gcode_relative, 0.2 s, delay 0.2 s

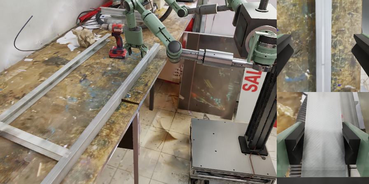R 926 -599 143, 69 -11 -71, -15 -99 0, 35. L 710 160 149, -6 -30 -95, -98 22 -1, 67. Base. Head -20 33. Camera 503 1442 827, 12 -80 -59, -99 -15 0

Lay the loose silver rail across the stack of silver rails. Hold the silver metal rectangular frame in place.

T1 G91 G1 X-2.5 Y-23.1 Z-6.9 A0.1 B0.0 C-0.3 S0.0
T2 G91 G1 X0.0 Y0.0 Z0.0 A0.0 B0.0 C0.0 S68.4
